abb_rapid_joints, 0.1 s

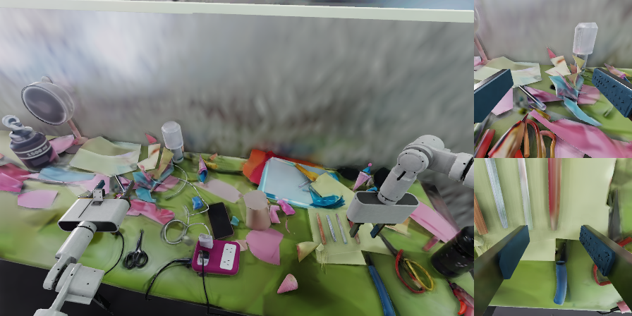R joints -13 53 -3 -73 83 77 40, 442 -413 63, 0 -1 -100, -4 -100 1, 58. L joints -79 -98 97 -103 35 11 -26, 579 412 146, 99 0 -13, 0 -100 -1, 94. Torso joints 255. Base. Camera 56 -1 730, 75 0 -66, 0 -100 0
T_ROB_R: MoveAbsJ [-12.8,53.2,-3.2,-72.8,82.7,77.0,39.6], vmax, fine, tool0;
T_ROB_R: g_MoveTo 57.9;
T_ROB_L: MoveAbsJ [-78.9,-97.6,97.1,-103.1,34.9,11.4,-25.7], vmax, fine, tool0;
T_ROB_L: g_MoveTo 94.0;
Set_torso [255.1];
Set_base [0.0,0.0,0.0];

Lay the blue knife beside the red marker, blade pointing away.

T_ROB_R: MoveAbsJ [-11.2,50.6,-7.4,-80.2,82.1,74.6,44.6], vmax, fine, tool0;
T_ROB_R: g_MoveTo 57.3;
